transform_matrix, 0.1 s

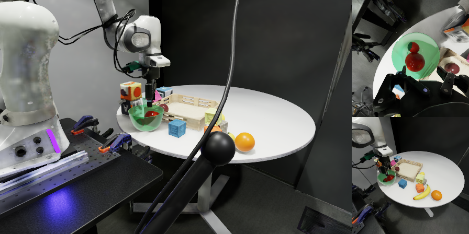R 447 15 109, -2 1 -100, 77 64 -1, 84. Camera -168 -680 437, 69 62 -39, 67 -74 0
matrix: -0.643 0.766 -0.019 0.447 0.765 0.643 0.014 0.015 0.023 -0.006 -1.000 0.109; gripper: 0.084

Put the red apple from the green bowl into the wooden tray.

matrix: -0.656 0.754 -0.001 0.441 0.754 0.656 0.005 0.004 0.005 0.002 -1.000 0.112
